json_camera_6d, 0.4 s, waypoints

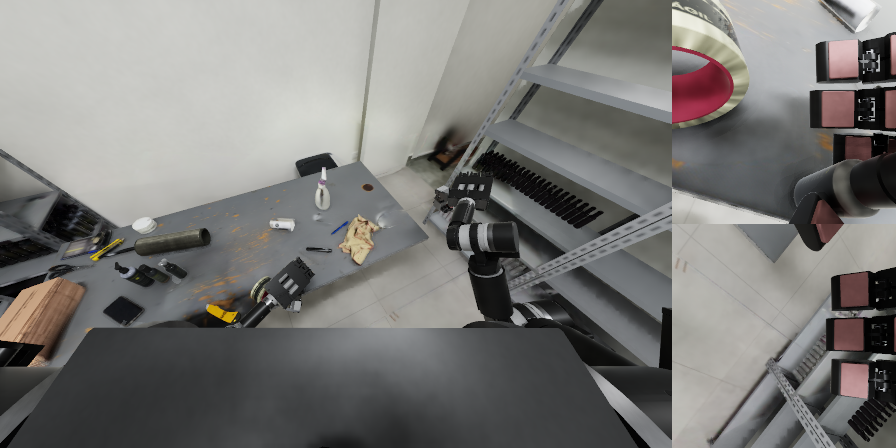R 477 -71 749, -16 -22 96, 98 -10 14, 40, tips -23 92 160, -33 131 159, -39 153 137, -35 171 109. L -166 261 821, 65 42 64, 11 77 -62, 23, tips -21 -99 158, -28 -138 154, -40 -137 114, -39 -157 89. Base. Camera 867, 1 -61 -79
{"right": {"position": [0.477, -0.071, 0.749], "rotation": [-0.061, -0.970, -0.234, 0.985, -0.096, 0.144], "gripper": 0.040, "thumb": [-0.023, 0.092, 0.160], "index": [-0.033, 0.131, 0.159], "middle": [-0.039, 0.153, 0.137], "ring": [-0.035, 0.171, 0.109]}, "left": {"position": [-0.166, 0.261, 0.821], "rotation": [0.754, -0.473, -0.455, 0.108, 0.774, -0.624], "gripper": 0.023, "thumb": [-0.021, -0.099, 0.158], "index": [-0.028, -0.138, 0.154], "middle": [-0.040, -0.137, 0.114], "ring": [-0.039, -0.157, 0.089]}, "base": [0.000, 0.000, 0.000]}

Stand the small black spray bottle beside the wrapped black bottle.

{"right": {"position": [0.477, -0.071, 0.749], "rotation": [-0.061, -0.971, -0.233, 0.985, -0.096, 0.143], "gripper": 0.039, "thumb": [-0.023, 0.093, 0.160], "index": [-0.033, 0.130, 0.159], "middle": [-0.040, 0.153, 0.136], "ring": [-0.035, 0.170, 0.108]}, "left": {"position": [-0.180, 0.239, 0.797], "rotation": [0.755, -0.469, -0.459, 0.101, 0.774, -0.625], "gripper": 0.022, "thumb": [-0.021, -0.099, 0.158], "index": [-0.028, -0.138, 0.155], "middle": [-0.040, -0.138, 0.115], "ring": [-0.039, -0.156, 0.089]}, "base": [0.000, 0.000, -0.001]}
